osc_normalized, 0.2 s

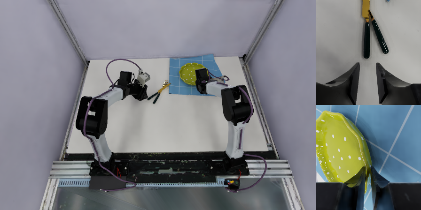R 524 -223 30, 65 -32 -69, -76 -23 -61, 10. L 421 132 70, 43 -63 -65, -76 -63 11, 28. Camera -162 26 955, 50 3 -87, 0 -100 -3

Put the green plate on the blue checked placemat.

[-0.003, 0.002, 0.004, 0.000, -0.002, 0.013, 0.33, 0.027, -0.036, -0.091, -0.001, 0.003, -0.024, 0.38]
